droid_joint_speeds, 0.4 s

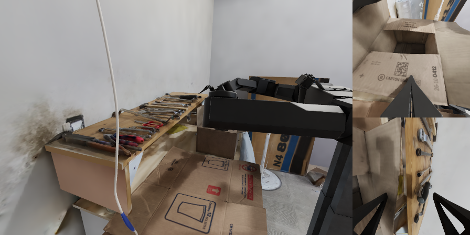R joints -83 62 74 -104 -23 32 39, 538 -270 291, 84 20 -50, 51 1 86, 99. L joints 92 -13 -110 100 89 3 -16, 387 -151 175, 9 -81 -58, -99 -10 -1, 0. Camera 288 771 529, 37 -87 -32, -92 -39 0

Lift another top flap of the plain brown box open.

[0.01, 0.00, 0.00, 0.00, 0.00, 0.00, 0.00, 0.01, 0.00, 0.00, 0.00, -0.01, 0.00, -0.01, 0.00, 1.00]
